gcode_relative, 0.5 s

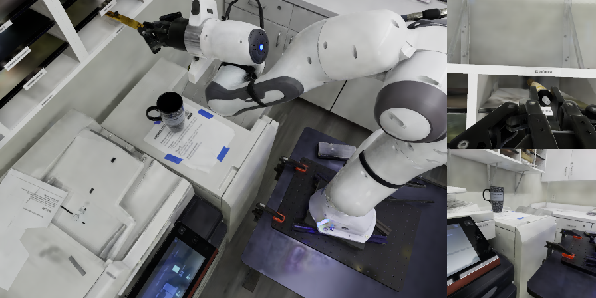R 666 -62 423, 95 -6 -32, 7 100 0, 20. Camera 199 413 1020, 19 -38 -90, -89 -45 0

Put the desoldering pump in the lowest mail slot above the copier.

G91 G1 X52.8 Y-4.0 Z-2.5 A0.0 B0.0 C0.1 S0.4
